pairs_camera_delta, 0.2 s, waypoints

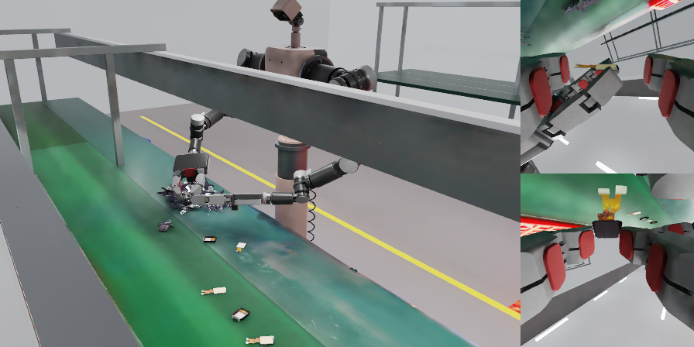R -293 88 1813, 1 61 -79, 99 -12 -8, 30. L -251 104 1823, -100 2 5, -5 -5 -100, 106. Base. Camera 855, 0 -94 -34

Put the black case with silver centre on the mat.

R: position x=+2 y=+0 z=+0 rotation rx=+0.0 ry=+0.2 rz=-0.4 grip=+1 | L: position x=+2 y=+1 z=-4 rotation rx=-5.6 ry=+0.0 rz=+0.2 | base forward=+0 left=+0 turn_left=+0.0
